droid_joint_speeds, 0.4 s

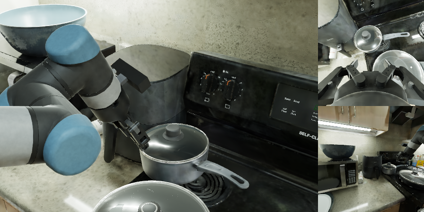R joints -204 -93 111 -136 -80 -1, 578 -67 266, 48 -4 -87, -31 -94 -13, 85. Camera 48 -459 700, 75 45 -48, 52 -86 0

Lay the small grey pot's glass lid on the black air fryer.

[0.01, 0.39, -0.01, -0.85, 0.17, -0.31, 0.00]
